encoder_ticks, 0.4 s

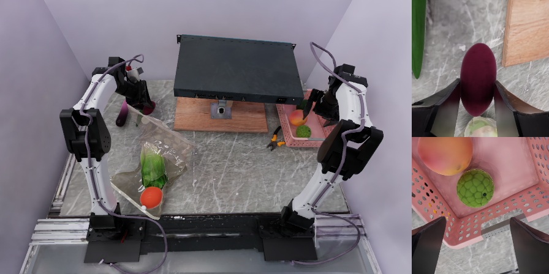R joints -22 113 104 -63 2 6, 389 -462 144, 29 -15 -95, -47 -88 0, 77. L joints 0 127 114 -55 25 -6, 483 234 112, 34 -43 -84, -5 -90 44, 39. Camera -122 8 855, 52 -3 -86, -2 -100 2
1800,3335,3233,1336,2072,2119,77,2052,3495,3345,1418,2335,1976,39

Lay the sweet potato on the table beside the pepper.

1800,3335,3233,1337,2072,2119,78,2027,3653,3411,1533,2347,1931,0
